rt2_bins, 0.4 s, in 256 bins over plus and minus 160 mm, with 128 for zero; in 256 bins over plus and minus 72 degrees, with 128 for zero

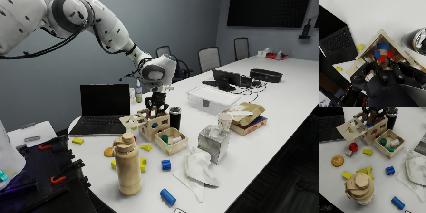R 674 63 132, -13 24 -96, 54 -80 -28, 38. Camera 124 -655 630, 57 69 -44, 76 -64 -1

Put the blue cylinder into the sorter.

0 113 80 160 127 125 136 98
